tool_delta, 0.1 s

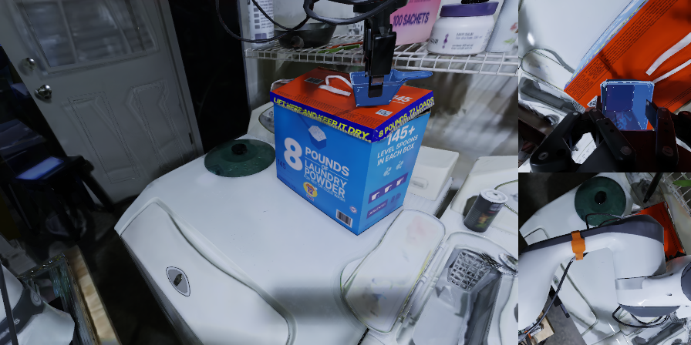R 188 138 454, 10 99 7, 21 -9 97, 59. Camera 436, -4 56 83, 100 8 0

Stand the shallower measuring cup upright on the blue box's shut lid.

R498503504496500501460
